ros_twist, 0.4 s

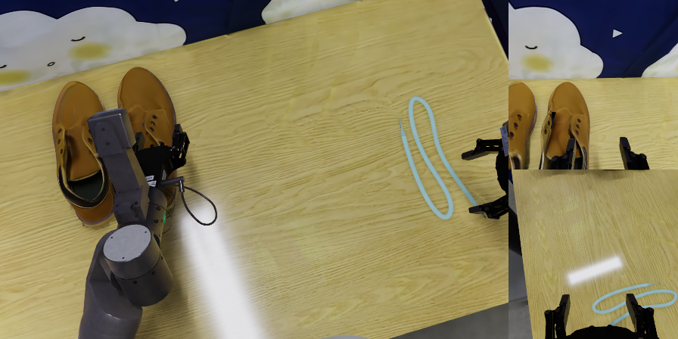R 255 -350 209, 15 60 -79, 97 -24 0, 70. L 462 59 154, 81 -24 -54, -15 -97 21, 54. Camera 104 12 1051, 29 -8 -95, -27 -96 0

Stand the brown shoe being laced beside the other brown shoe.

right_twist: {linear: {x: 0.000, y: 0.000, z: 0.000}, angular: {x: 0.00, y: 0.00, z: 0.00}}
right_gripper: {position: 0.070}
left_twist: {linear: {x: 0.000, y: -0.001, z: -0.005}, angular: {x: 0.01, y: 0.01, z: 0.01}}
left_gripper: {position: 0.054}
